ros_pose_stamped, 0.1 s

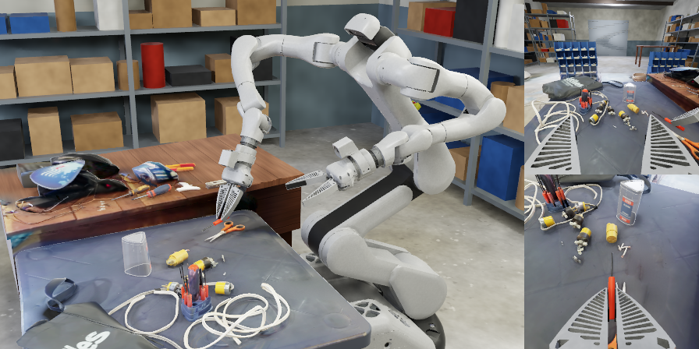R 502 -2 83, 47 31 -82, 55 -84 0, 10. L 349 247 232, 94 -3 -33, -3 -100 1, 119. Camera 989 1682 864, -33 -88 -34, -94 35 0
right_pose: {position: {x: 0.5025, y: -0.0019, z: 0.0829}, orientation: {x: -0.915, y: -0.272, z: -0.284, w: 0.086}}
right_gripper: {position: 0.0102}
left_pose: {position: {x: 0.3493, y: 0.2473, z: 0.2321}, orientation: {x: 0.815, y: -0.009, z: 0.580, w: 0.015}}
left_gripper: {position: 0.1190}

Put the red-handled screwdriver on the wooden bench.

right_pose: {position: {x: 0.5066, y: -0.0240, z: 0.0847}, orientation: {x: -0.919, y: -0.259, z: -0.285, w: 0.082}}
right_gripper: {position: 0.0058}
